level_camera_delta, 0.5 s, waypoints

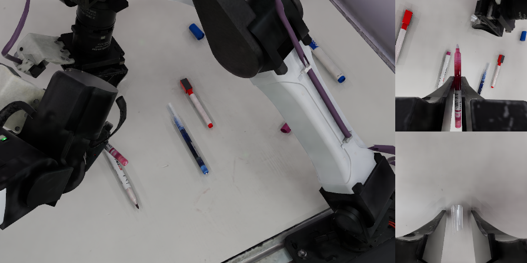R -164 687 514, -29 94 -18, -54 0 84, 34. L -152 585 351, -21 65 73, 60 -50 62, 9. Camera 703, 0 86 52, 100 0 0

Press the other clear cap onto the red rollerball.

R500497501500500500466 L500500500499501500491
